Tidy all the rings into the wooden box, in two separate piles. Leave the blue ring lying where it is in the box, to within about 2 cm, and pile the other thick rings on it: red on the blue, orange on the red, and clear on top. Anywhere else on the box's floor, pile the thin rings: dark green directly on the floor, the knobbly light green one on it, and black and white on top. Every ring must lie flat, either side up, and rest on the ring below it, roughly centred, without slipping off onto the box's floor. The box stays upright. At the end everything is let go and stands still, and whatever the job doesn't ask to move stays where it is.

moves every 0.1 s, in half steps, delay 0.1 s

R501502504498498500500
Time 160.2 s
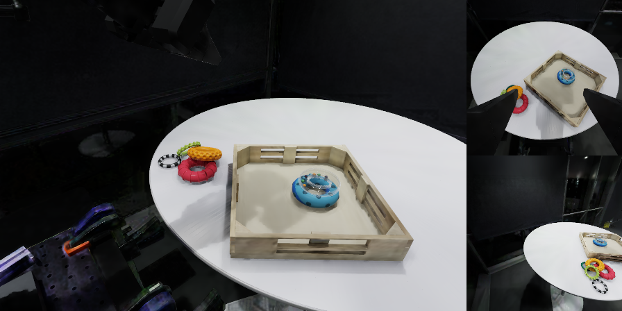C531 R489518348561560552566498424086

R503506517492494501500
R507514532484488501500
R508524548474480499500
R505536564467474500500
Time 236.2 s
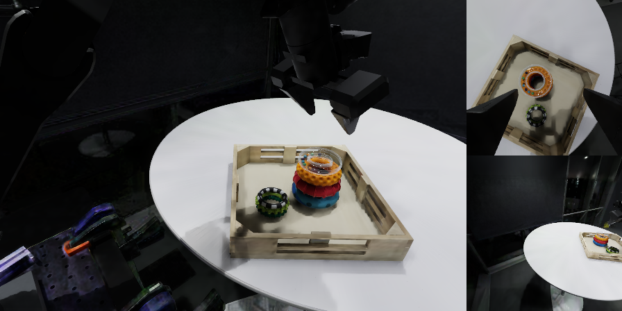C531 R541545350546587519543497410086

hold
hold
hold
hold
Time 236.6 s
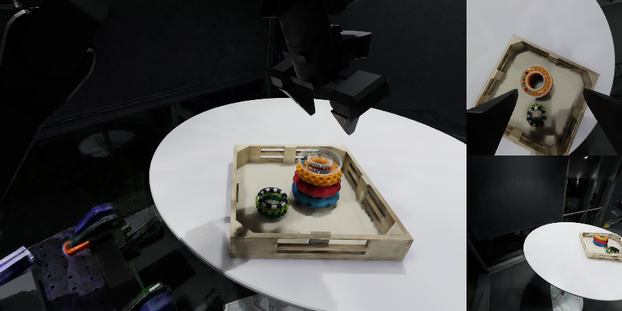C531 R541545350546587519543497410086

hold
hold
hold
hold
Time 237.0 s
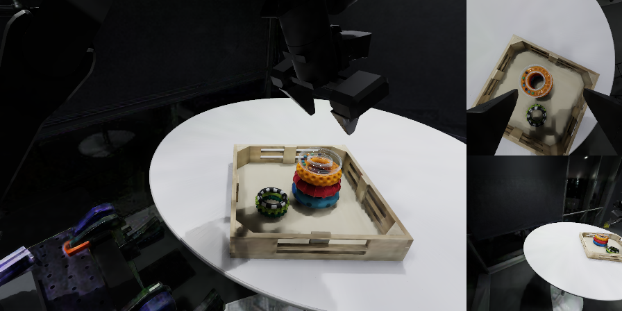C531 R541545350546587519543497410086

hold
hold
hold
hold
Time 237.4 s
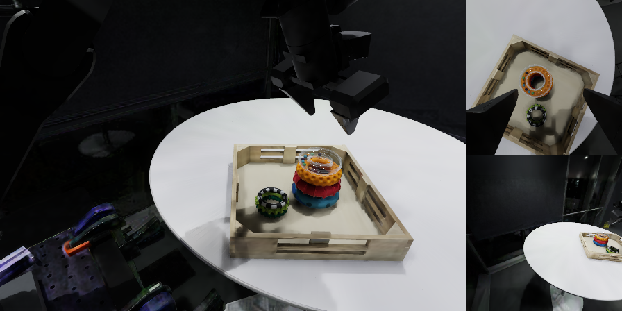C531 R541545350546587519543497410086

done
